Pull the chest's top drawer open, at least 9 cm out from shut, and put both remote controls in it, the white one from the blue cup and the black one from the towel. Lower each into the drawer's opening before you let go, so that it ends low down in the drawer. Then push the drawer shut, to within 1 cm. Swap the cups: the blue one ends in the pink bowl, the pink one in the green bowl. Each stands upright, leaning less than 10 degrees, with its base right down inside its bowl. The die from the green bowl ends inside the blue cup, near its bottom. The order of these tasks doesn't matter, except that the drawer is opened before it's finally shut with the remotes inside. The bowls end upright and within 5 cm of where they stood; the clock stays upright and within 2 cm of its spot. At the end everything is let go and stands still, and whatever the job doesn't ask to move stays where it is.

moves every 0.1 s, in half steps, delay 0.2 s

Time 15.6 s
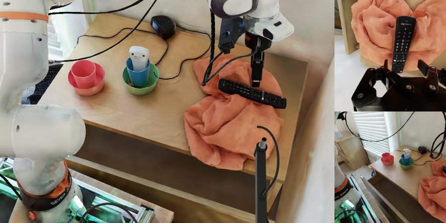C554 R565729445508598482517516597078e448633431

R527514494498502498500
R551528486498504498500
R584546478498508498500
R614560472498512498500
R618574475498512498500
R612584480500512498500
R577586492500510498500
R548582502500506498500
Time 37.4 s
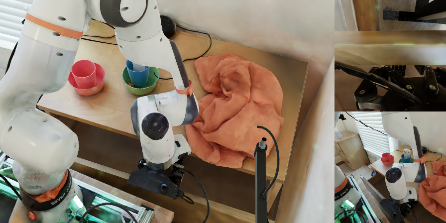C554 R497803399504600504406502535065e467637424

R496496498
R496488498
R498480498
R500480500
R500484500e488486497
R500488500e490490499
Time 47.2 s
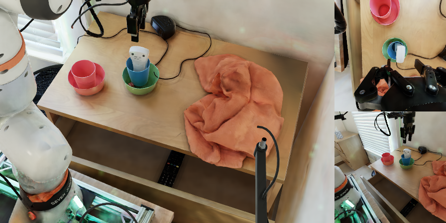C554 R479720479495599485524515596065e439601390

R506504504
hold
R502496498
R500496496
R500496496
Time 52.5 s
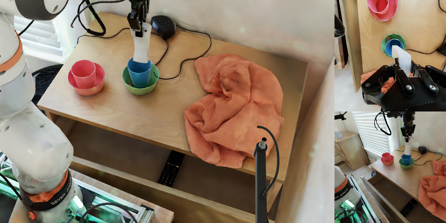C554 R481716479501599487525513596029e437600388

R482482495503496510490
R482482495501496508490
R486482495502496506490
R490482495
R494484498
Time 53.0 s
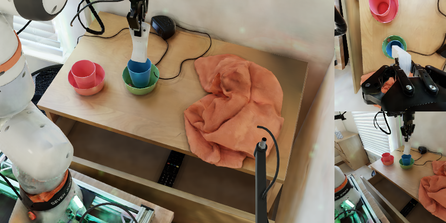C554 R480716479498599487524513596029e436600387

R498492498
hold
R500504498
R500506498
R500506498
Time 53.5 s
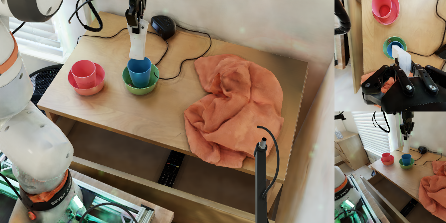C554 R479713479497599488523513597029e435600386

R500506498
R500506500
R500506500
R502504502
R502502502
R502502504
R502502504
R499506480500492506490
R497510456499484514490
R494516413496472526490
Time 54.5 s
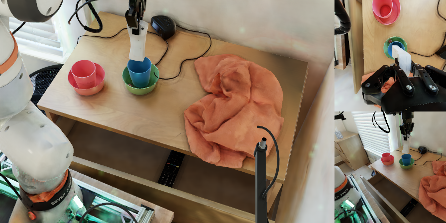C554 R479714478496599487522513597029e435600385

R491514379494462532490
R489512355493456536490
R485510345495454538490
R484520342497458538490
R479530344497464536490
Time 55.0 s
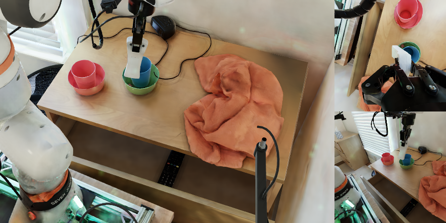C554 R478719460479596481495519598029e435599382

R479548352498474534490
R476562358498480532490
R477578370500490528490
R479588378502498526490
R484604393506500523490
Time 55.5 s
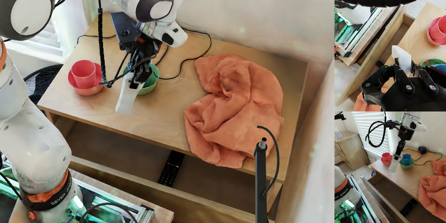C554 R475729432462589473472517595029e436598378

R487616401511500519490
R492620417521486514490
R495620429529474508490
R498604448538464501490
R499588462540460497490
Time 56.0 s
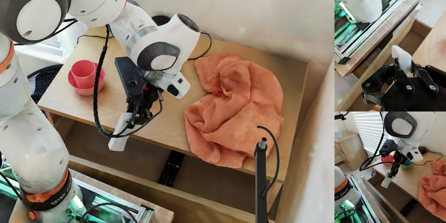C554 R473749414454586479465504594029e442599380

R500574472543456493490
R502564478543456491490
R504564478543456491490
R504564478541454491490
R504578478539454491490
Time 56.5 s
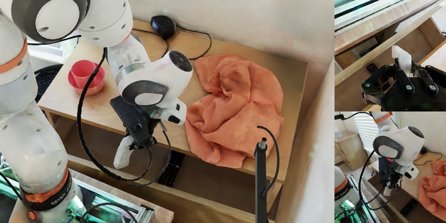C554 R473764409461592493441480578029e449602384

R501590480537456493490
R499598484527462494490
R497602488518468497490
R498598498512476501490
R501594510510482501490
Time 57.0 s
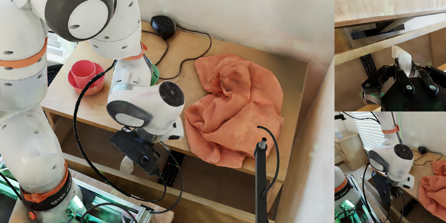C554 R474778404467594505422470554029e461608390

R503584514510486503490
R501576516508488501490
R501552516506494502490
R499532516506498500490
R499514518e525516488
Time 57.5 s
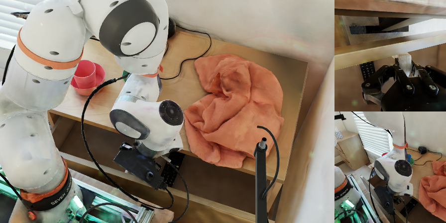C554 R474792403466594505417468545029e476619394

R501504518
R501500516504500500525
R499498514504500500525
R499500510502498500525
R500500506502500500519
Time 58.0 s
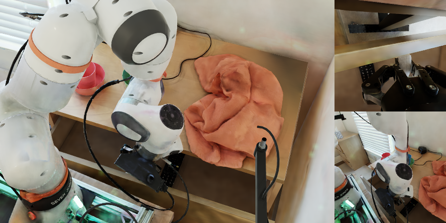C554 R474793405466594506417467544035e480623394

R500500502500500500506
hold
hold
hold
hold
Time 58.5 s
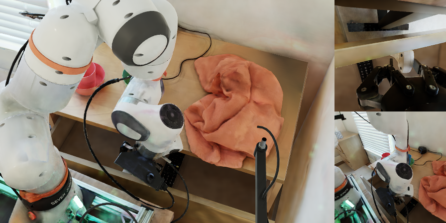C554 R474793406466594507417466544054e480623393

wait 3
R500494498
R500486500
R500486500
R500486500
R500486498
R500486498
R498486498
R496486500
R494488500
R492492497
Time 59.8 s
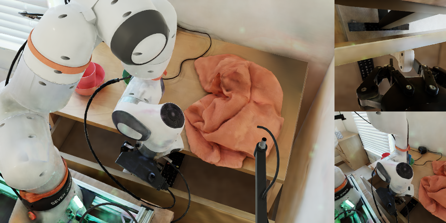C554 R475792406466594507417467544054e479622393

R494496496
R496500496
hold
hold
R502504502
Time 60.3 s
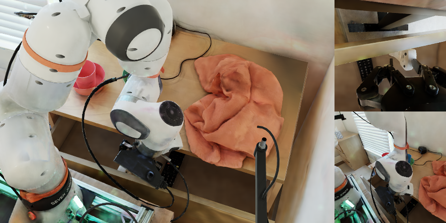C554 R474791405466594506417467544054e477620393

R502504502
R502504502
R502504502
R502504502
R502504502
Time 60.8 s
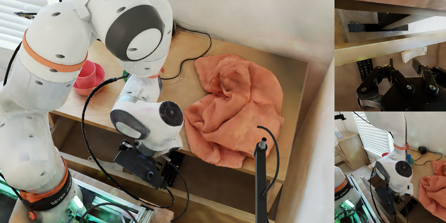C554 R474791405466594506417467544054e478620393

R502504502
R525492492
R549478484
R579454468500502498460
R597432459498502494460
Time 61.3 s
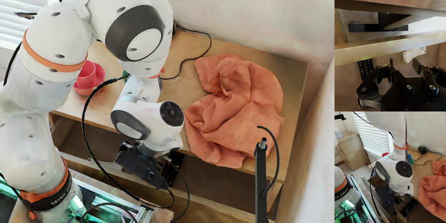C554 R475791404465594506417466544054e476619392

R588404442489504481460
R571386431482506473461
R544376419478508468477
R522374413478508468486
R512410419492504493500
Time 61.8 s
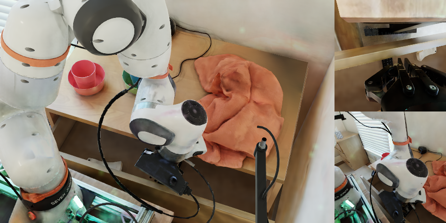C554 R494778390475597497415479549003e467611387

R512450425507500517500e474478450
R519492433517494537500
R535524436521490548500
R539556455517492539500
R538584471512492527500
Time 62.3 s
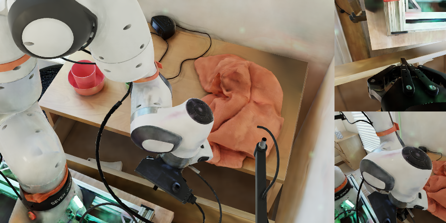C554 R494766376466594497418471549000e458605379

R527604492505494514500
R514610507503494508500
R516586523504496504500
R522560530506496500500
R530534534506498496500
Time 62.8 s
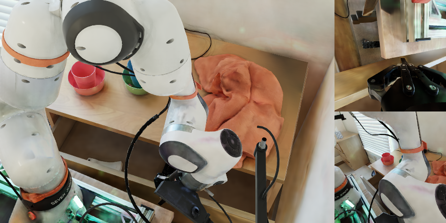C554 R496779371453588498421459546000e474614384

R533518539508500495500
R535510549515506489500
R532510556519512485500
R530510562530520476500
R533510571539528467500
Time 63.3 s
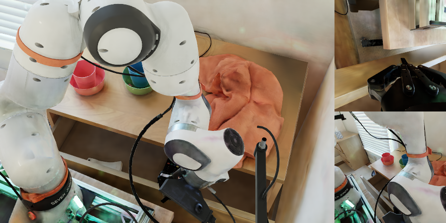C554 R499782377454589500421459546000e478618385

R533508575543534461500
R531500572545536457500
R529492568543536457500
R529488564543536457500
R528488562537530463500
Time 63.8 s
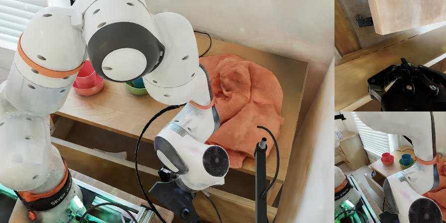C554 R503786389476592532425462554000e480618378

R530490562535526466500
R527494564526518478500e512508469
R527496568521510484500
R525500566515506491500
R527502566511502493500
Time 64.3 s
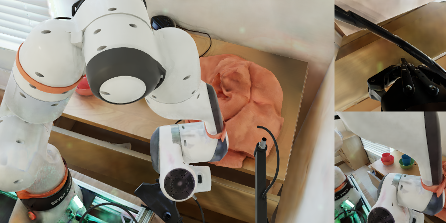C554 R506784397499586551428464559000e482618370

R528504562509502493500
R526506558506502494500
R524506554504502494500
R522508552504500494500
R519508542
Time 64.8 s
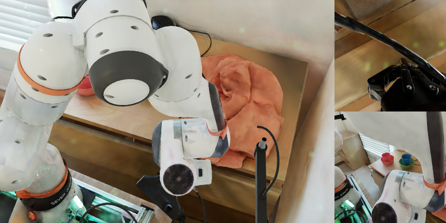C554 R508784404500584554427463558000e482618370

R516510533
R514510527
R512510523
R512510521
R512510521
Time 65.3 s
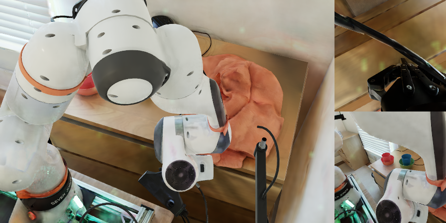C554 R509783407500584555427463557000e483619371

R511510521
R509508517
R505506510
R505500510
R505498512
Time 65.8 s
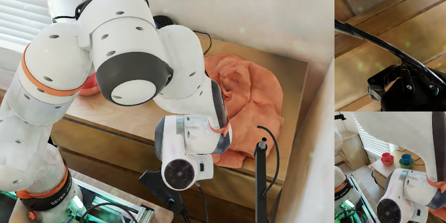C554 R510785408502584554427464558000e484620371

R505496512
R505494512
R505494512
R505494512
R505494512
R505494512
R505494512
R493488491496494502500
R482482471488486503500
R470468444480478505500
R458452417471472508500
R457408403463470511500
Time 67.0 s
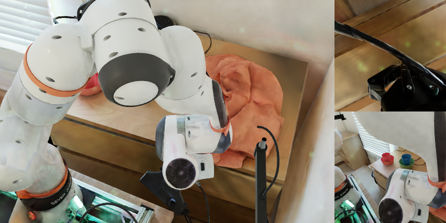C554 R510785408499585552424465554000e482619372

R455368398457470511500
R452334420453470511500
R444314444451470508500e251376502
R428328499455472507500e263398501
R419352540460476505500e290426497
